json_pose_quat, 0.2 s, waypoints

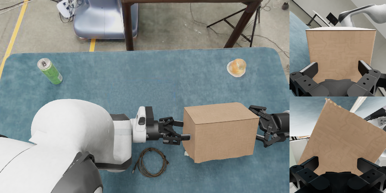R 434 -359 129, -6 99 -10, -98 -4 21, 85. L 417 -135 130, 2 -100 -3, -73 -4 68, 85. Camera 230 30 864, 40 -1 -91, 0 -100 1
{"right": {"position": [0.434, -0.359, 0.129], "rotation": [0.404, -0.486, 0.562, 0.534], "gripper": 0.085}, "left": {"position": [0.417, -0.135, 0.130], "rotation": [0.635, 0.663, -0.279, 0.284], "gripper": 0.085}}

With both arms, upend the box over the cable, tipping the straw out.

{"right": {"position": [0.430, -0.360, 0.130], "rotation": [0.402, -0.487, 0.560, 0.536]}, "left": {"position": [0.418, -0.136, 0.129], "rotation": [0.631, 0.662, -0.285, 0.287]}}
